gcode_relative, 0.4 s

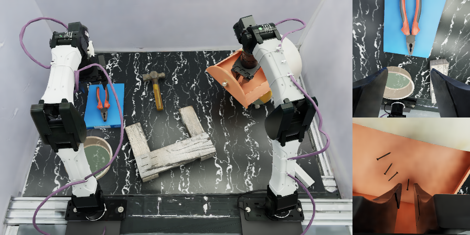R 423 -206 205, 29 -19 -94, -64 -76 -4, 23. L 399 336 187, 27 7 -96, 24 -97 -1, 72. Camera -172 33 944, 50 0 -86, 1 -100 0

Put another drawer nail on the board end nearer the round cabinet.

T1 G91 G1 X-1.3 Y2.5 Z-13.6 A0.0 B0.0 C0.0 S23.7
